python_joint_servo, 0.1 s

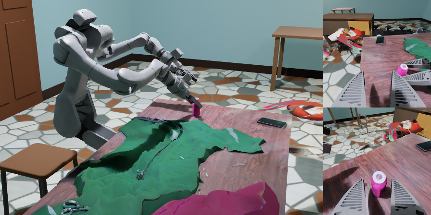R joints -10 1 -80 -85 85 -43 -40, 481 351 70, 43 59 -69, 81 -59 0, 75. L joints 118 37 -63 -136 -55 57 -21, 423 472 167, 81 -11 -58, -14 -99 0, 75. Camera 1014 -1666 808, -32 88 -34, 94 34 0
right.servo_j([-0.180, 0.016, -1.402, -1.492, 1.483, -0.752, -0.692])
right.gripper.move(0.075)
left.servo_j([2.066, 0.651, -1.107, -2.367, -0.959, 0.996, -0.359])
left.gripper.move(0.075)

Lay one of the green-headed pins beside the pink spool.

right.servo_j([-0.182, -0.103, -1.343, -1.699, 1.599, -0.838, -0.824])
right.gripper.move(0.076)
